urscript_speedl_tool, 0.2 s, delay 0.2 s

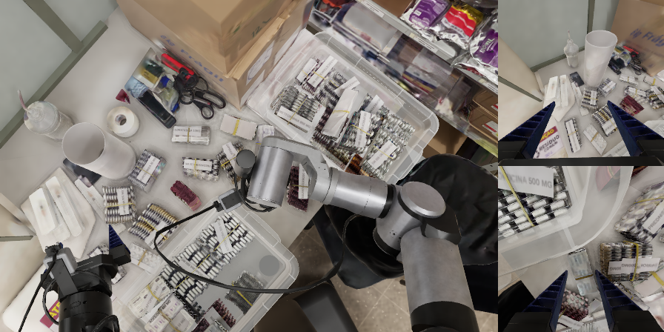R 22 1069 101, -13 99 -7, -48 0 88, 55. L -332 897 -18, -29 57 77, 94 1 34, 103. Camera 1105, 0 99 14, 100 0 0

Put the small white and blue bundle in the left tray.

speedl(in_tool([-0.003, 0.003, 0.002, 0.00, 0.00, 0.00]), a=5) # right
rq_move(130) # right
speedl(in_tool([0.000, 0.000, 0.000, 0.00, 0.00, 0.00]), a=5) # left
rq_move(0) # left
